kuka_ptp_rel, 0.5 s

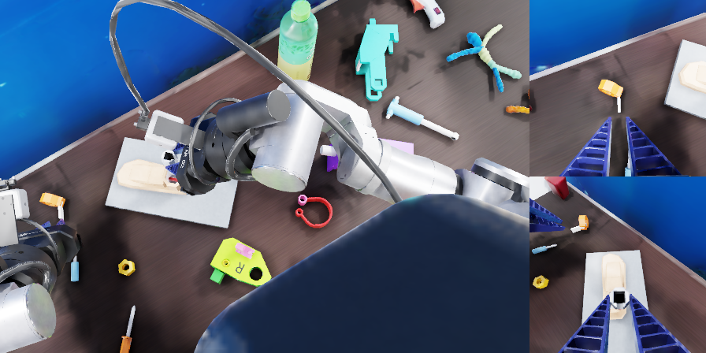R joints -29 -21 28 -105 -32 66 -95, 439 -5 106, 48 52 -71, 73 -68 0, 25. L joints -13 22 -4 -100 27 62 98, 464 215 49, 61 -22 -76, -34 -94 0, 21. Camera 136 6 878, 25 -15 -96, -52 -85 0

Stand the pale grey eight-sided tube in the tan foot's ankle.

R: PTP_REL {A1 -0.11, A2 -0.06, A3 1.50, A4 0.86, A5 -0.14, A6 -1.20, A7 -0.18}
R: GRIP(0.0)
L: GRIP(20.5)
